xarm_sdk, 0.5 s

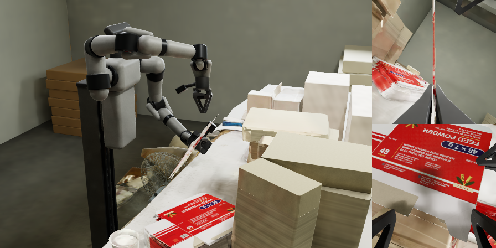R 414 -68 295, 14 -28 -95, -18 94 -30, 84. L 386 -20 141, 31 -82 48, -85 -1 52, 3. Camera 926 -1647 841, -33 88 -34, 94 35 0
right.set_servo_cartesian([414.3, -67.8, 295.3, -162.5, 4.6, -167.4])
right.set_gripper_position(792)
left.set_servo_cartesian([386.2, -20.3, 140.7, 47.2, -44.9, 53.6])
left.set_gripper_position(31)

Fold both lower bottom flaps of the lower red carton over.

right.set_servo_cartesian([418.1, -55.1, 297.3, -164.6, 3.9, -169.0])
right.set_gripper_position(812)
left.set_servo_cartesian([387.8, -17.4, 142.1, 46.3, -44.6, 54.5])
left.set_gripper_position(0)
